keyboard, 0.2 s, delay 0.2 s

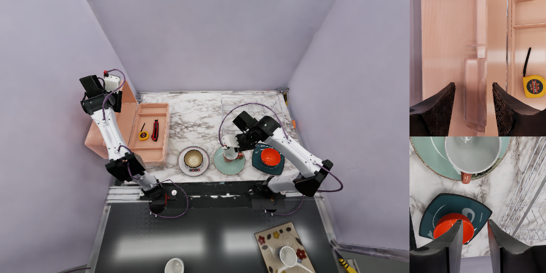R 197 731 357, -21 97 13, -20 -17 96, 27. L -457 613 525, -26 63 73, 94 35 3, 45. Camera 950, 0 87 49, 100 0 0

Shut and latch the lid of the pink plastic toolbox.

R> d7 r2 w1 e1 L> f2 x1
